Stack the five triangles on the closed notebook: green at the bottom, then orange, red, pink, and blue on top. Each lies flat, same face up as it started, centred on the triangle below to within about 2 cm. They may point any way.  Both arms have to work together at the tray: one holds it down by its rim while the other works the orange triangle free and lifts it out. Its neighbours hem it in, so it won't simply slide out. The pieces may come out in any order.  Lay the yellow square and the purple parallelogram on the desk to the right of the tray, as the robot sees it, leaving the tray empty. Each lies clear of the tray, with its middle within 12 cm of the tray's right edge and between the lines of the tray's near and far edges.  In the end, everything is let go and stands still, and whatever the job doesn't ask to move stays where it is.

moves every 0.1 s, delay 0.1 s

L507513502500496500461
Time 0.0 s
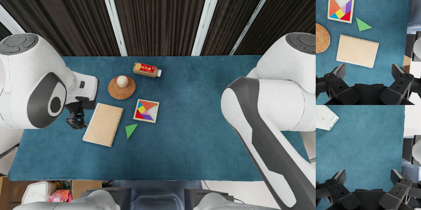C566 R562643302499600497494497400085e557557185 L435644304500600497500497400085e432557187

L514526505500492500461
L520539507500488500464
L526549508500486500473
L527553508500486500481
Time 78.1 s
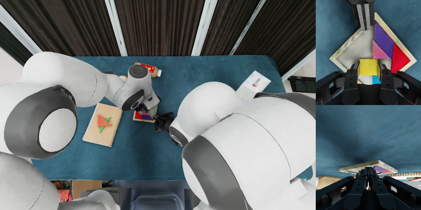C566 R493711326440556556432500427001e533565260 L479714340499600500423500436032e436568274

R516548481492500492499 L499489498
R516548481492500492499 L499479496
R516548481492500492499 L513473497
R516548481492500492499 L526468496
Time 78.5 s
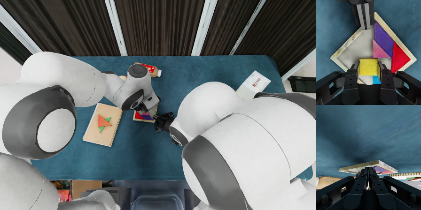C566 R493711326440556556432500427001e533565260 L480712341500600501422501437032e436567273

R516548481492500492499 L532470495
R516548481492500492499 L540477495
R516548481492500492499 L545485497497498502490
R516548481492500492499 L549491498497497501490
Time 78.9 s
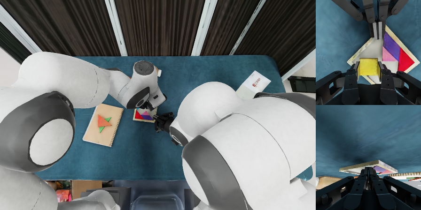C566 R493711326440556556432500427001e533565260 L489706341501600503421502439032e439565271

R516548481492500492499 L549501499497496501490
R516548481492500492499 L544509500497496501490
R516548481492500492499 L537515501496496501490
R516548481492500492499 L528517503497496502490
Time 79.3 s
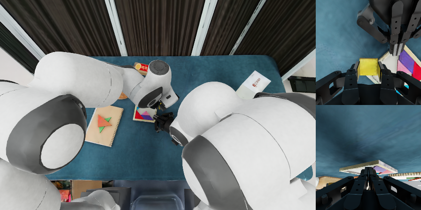C566 R493711326440556556432500427001e533565260 L502706340501600502421502438032e443567272

R516548481492500492499 L521515505497497502490
R516548481492500492499 L514514506498497503490
R516548481492500492499 L509512506498497503490
R516548481492500492499 L505511506499497503490
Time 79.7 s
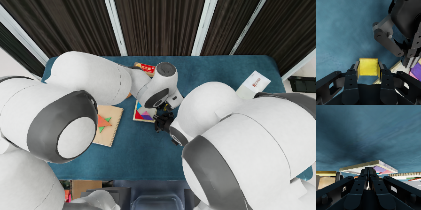C566 R493711326440556556432500427001e533565260 L507711340502600500422502438032e445571276

R516548481492500492499 L504510505499498503490
R516548481492500492499 L504508505499498503490
R516548481492500492499 L505507505500498502490
R516548481492500492499 L506508505500497502490
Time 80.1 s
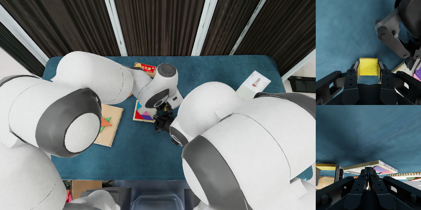C566 R493711326440556556432500427001e533565260 L507714341501600500422501438032e446573278

R516548481492500492499 L506506505500497502490
R516548481492500492499 L506504504500497502490
R516548481492500492499 L506502504
R516548481492500492499 L505500504
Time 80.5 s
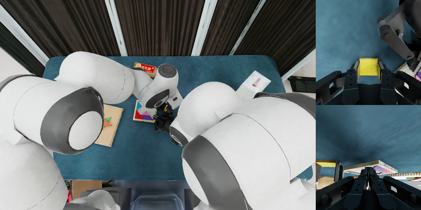C566 R493711326440556556432500427001e533565260 L507715341501600500422500438032e447574279

R516548481492500492499 L505500504
R516548481492500492499 L505500504
R516548481492500492499 L504501503
R516548481492500492499 L503500501
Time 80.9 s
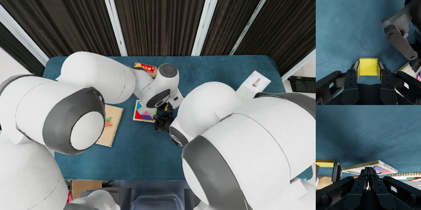C566 R493711326440556556432500427001e533565260 L508715342501600500423501437032e447574279

R516548481492500492499 L500500500
R516548481492500492499
R516548481492500492499 L498500500
R516548481492500492499 L498500500
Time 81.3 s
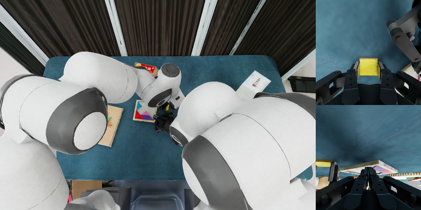C566 R493711326440556556432500427001e533565260 L508715342499600500423500436032e448575279

R516548481492500492499
R516548481492500492499
R516548481492500492499
R516548481492500492499 L499500499500501500516
R516548481492500492499 L499500499500501500516
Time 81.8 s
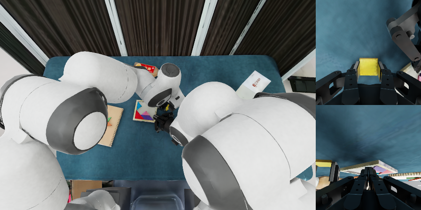C566 R493711326440556556432500427001e533565260 L508715342499600500423499436032e448575279

R516548481492500492499 L499500499500501500516
R516548481492500492499 L500500499500500499510
R516548481492500492499
R516548481492500492499
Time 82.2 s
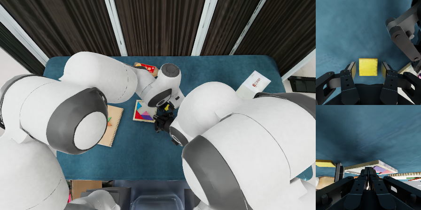C566 R493711326440556556432500427001e533565260 L508715342499600500423499436048e448575279

R516548481492500492499
R516548481492500492499
R516548481492500492499
R516548481492500492499
R516548481492500492499
R516548481492500492499
R516548481492500492499 L500488498
R516548481492500492499 L500477497
R516548481492500492499 L493468498500493500500
R516548481492500492499 L485461498500486500500
R516548481492500492499 L473462493499480501460
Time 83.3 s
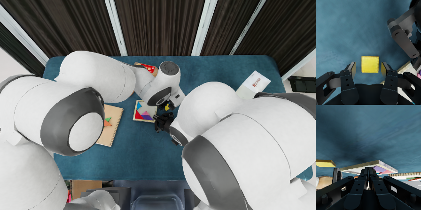C566 R493711326440556556432500427001e533565260 L508710343501600501426501433048e446572277

R516548481492500492499 L465465488499477502460
R516548481492500492499 L461473479498475502460
R516548481492500492499 L460479473498474502464
R516548481492500492499 L461486467498473502472
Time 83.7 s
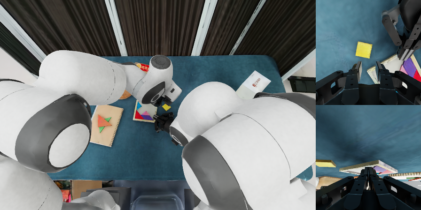C566 R493711326440556556432500427001e533565260 L498703342501600500443501418019e444566270

R516548481492500492499 L463490465499473502481
R516548481492500492499 L466496465500473501490
R516548481492500492499 L467500465501473501500
R516548481492500492499 L472508469501474501500
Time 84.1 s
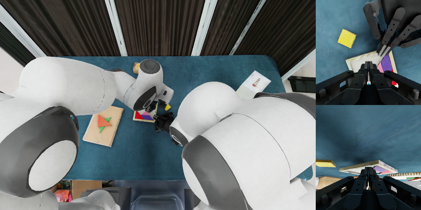C566 R493711326440556556432500427001e533565260 L489703333500600499465499407002e442561263

R516548481492500492499 L477512474501476500500
R516548481492500492499 L483513480501480500499
R516548481492500492499 L490513486501486500499
R516548481492500492499 L495511489501492500499
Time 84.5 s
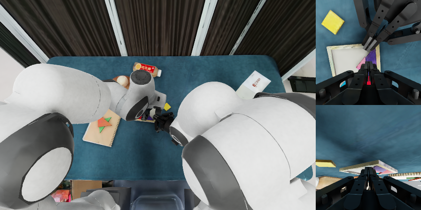C566 R493711326440556556432500427001e533565260 L482707327500600498483498401002e441560261

R516548481492500492499 L498510492501495500499
R516548481492500492499 L500508495501497500499
R516548481492500492499 L501509498
R516548481492500492499 L501510500
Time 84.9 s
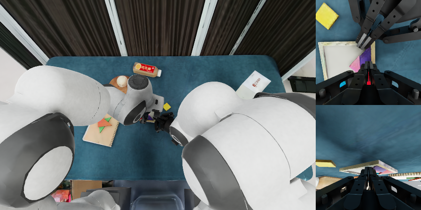C566 R493711326440556556432500427001e533565260 L481709325501600499486499401002e441560262

R516548481492500492499 L502512501
R516548481492500492499 L502513501
R516548481492500492499 L502513501
R516548481492500492499 L502510501
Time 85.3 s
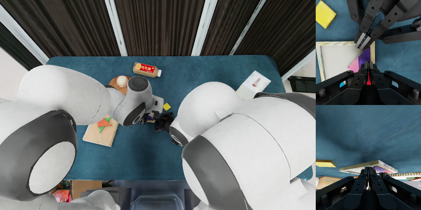C566 R493711326440556556432500427001e533565260 L481711324501600499486499401002e442561263

R516548481492500492499 L503507502
R516548481492500492499 L503505503
R516548481492500492499 L503503503
R516548481492500492499 L502503504
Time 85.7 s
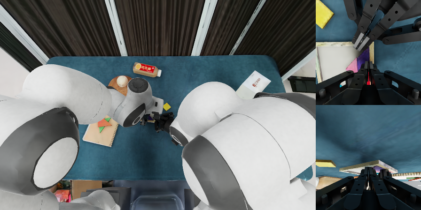C566 R493711326440556556432500427001e533565260 L481713324501600498486499401002e442561264

R516548481492500492499 L502503504
R516548481492500492499 L502503503
R516548481492500492499 L502502503
R516548481492500492499 L502502503
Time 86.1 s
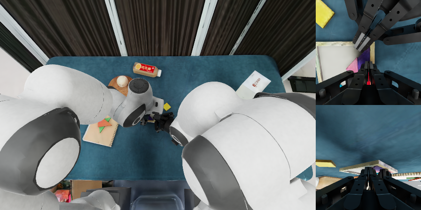C566 R493711326440556556432500427001e533565260 L481713324500600499487499401002e442562264

R516548481492500492499 L502502503
R516548481492500492499 L502502503
R516548481492500492499 L502491501
R516548481492500492499 L501480500
R516548481492500492499 L502481503
R516548481492500492499 L503484504
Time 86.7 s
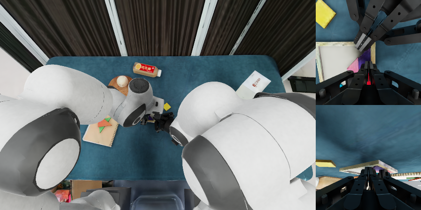C566 R493711326440556556432500427001e533565260 L482711325500600500487501401002e442561263

R516548481492500492499 L502489504
R516548481492500492499 L501494503
R516548481492500492499 L500495500
R516548481492500492499 L500496499497500501499
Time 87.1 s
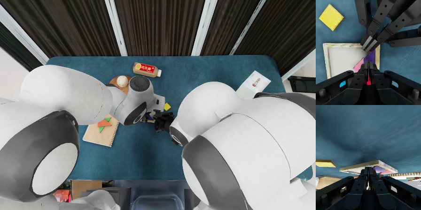C566 R493711326440556556432500427001e533565260 L482710327501600502487502401002e442561262

R516548481492500492499 L499497498497500501499
R516548481492500492499 L499497497497500501499
R516548481492500492499 L499497497497500501499
R516548481492500492499 L499497497497500501499
R516548481492500492499 L500497498
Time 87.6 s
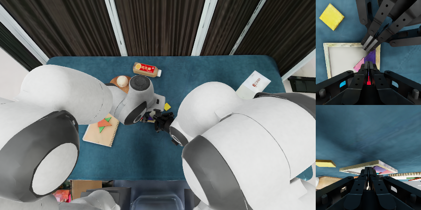C566 R493711326440556556432500427001e533565260 L482710327500600501488501401002e442561262

R516548481492500492499 L501497499
R516548481492500492499 L500497499
R516548481492500492499 L498498499
R516548481492500492499 L497499500
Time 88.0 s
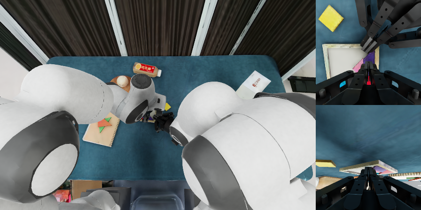C566 R493711326440556556432500427001e533565260 L483709327500600499488499401002e442561262

R516548481492500492499 L498499500
R516548481492500492499
R516548481492500492499
R516548481492500492499
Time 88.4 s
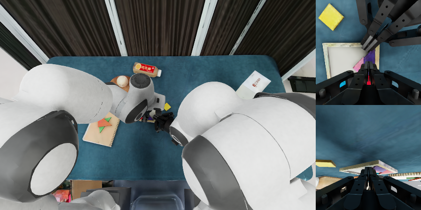C566 R493711326440556556432500427001e533565260 L482709327500600499487499401002e442561262

R516548481492500492499
R516548481492500492499
R516548481492500492499
R516548481492500492499 L499500498
R516548481492500492499 L499500498
R516548481492500492499 L499500498
R516548481492500492499
R516548481492500492499
R516548481492500492499
R516548481492500492499
R516548481492500492499
R516548481492500492499
R516548481492500492499 L500504500
R516548481492500492499 L499507500
R516548481492500492499 L499507500
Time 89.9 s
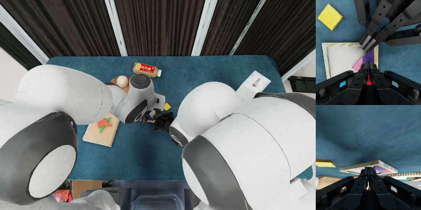C566 R493711326440556556432500427001e533565260 L482709326500600499487499401002e442560262

R516548481492500492499 L499510501
R516548481492500492499 L500512503
R516548481492500492499 L500514503
R516548481492500492499 L501516504
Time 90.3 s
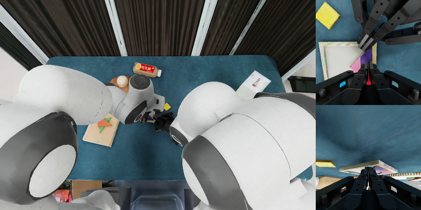C566 R493711326440556556432500427001e533565260 L481710325499600498488498401002e442560262

R516548481492500492499 L502515505
R516548481492500492499 L503513505
R516548481492500492499 L503510506
R516548481492500492499 L503509507
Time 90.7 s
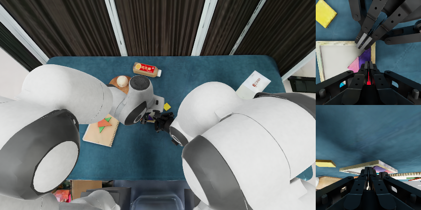C566 R493711326440556556432500427001e533565260 L481711325499600497488497401002e442561263

R516548481492500492499 L503508507
R516548481492500492499 L503508507
R516548481492500492499 L503508506
R516548481492500492499 L503506505
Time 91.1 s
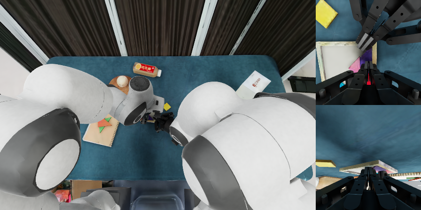C566 R493711326440556556432500427001e533565260 L481712325500600499487499401002e443562264

R516548481492500492499 L503503504
R516548481492500492499 L502502504
R516548481492500492499 L502502503
R516548481492500492499 L502502502
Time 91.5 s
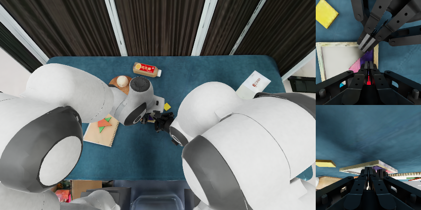C566 R493711326440556556432500427001e533565260 L481713326500600500487500401002e443562265

R516548481492500492499 L501502501
R516548481492500492499 L501502500
R516548481492500492499 L501502500
R516548481492500492499 L501502500
R516548481492500492499 L499502504
R516548481492500492499 L496502508
R516548481492500492499 L494502512
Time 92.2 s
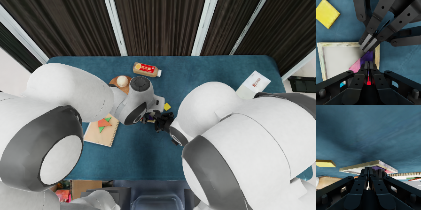C566 R493711326440556556432500427001e533565260 L482713327500600500488500401002e443562265

R516548481492500492499 L492502514
R516548481492500492499 L493502516
R516548481492500492499 L495502517
R516548481492500492499 L497502519
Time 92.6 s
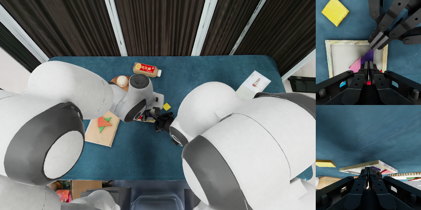C566 R493711326440556556432500427001e533565260 L481713331500600501489501401002e443564267

R516548481492500492499 L498502519498503501499
R516548481492500492499 L498502519498503501499
R516548481492500492499 L498502519497503501499
R516548481492500492499 L497503513497503501499
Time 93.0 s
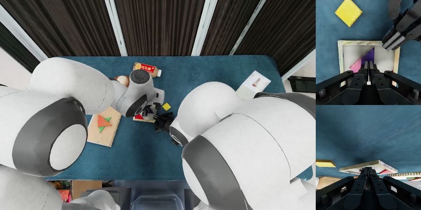C566 R493711326440556556432500427001e533565260 L482713337501600502489502401002e443565269

R516548481492500492499 L496503508497502501499
R516548481492500492499 L494503498497502501499
R516548481492500492499 L492502491497502501499
R516548481492500492499 L490502487497502501499
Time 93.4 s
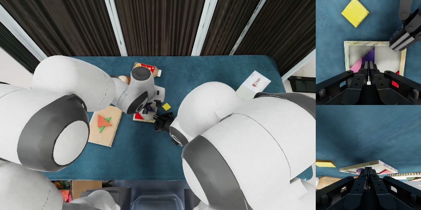C566 R493711326440556556432500427001e533565260 L483713339501600502489502401002e443566270

R516548481492500492499 L489502482497502501499
R516548481492500492499 L487502477497502501499
R516548481492500492499 L486502472497502501499
R516548481492500492499 L484502467497502501499
R516548481492500492499 L483502464497502501499
R516548481492500492499 L484502467497502501499
R516548481492500492499 L485502471497502501499
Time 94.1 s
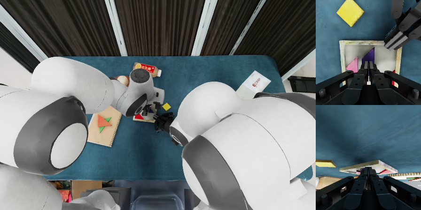C566 R493711326440556556432500427001e533565260 L482713336501600502488502401002e443565269

R512536485492500492499 L486491475497502501499
R509523489492500492499 L487479478497501501499
R506511493492500492499 L497482485497498501538
R502499496493500493499 L507485494497495501538
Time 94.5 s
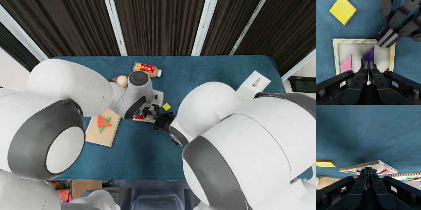C566 R493711326441558555432501427001e533564259 L481712333501600502488502401005e442564268

R503490495494500495499 L508488496498495501535
R501481494495499497499 L506490495497496501527
R501481481497499499499 L503491494497498501518
R502484469 L500492494497499501511
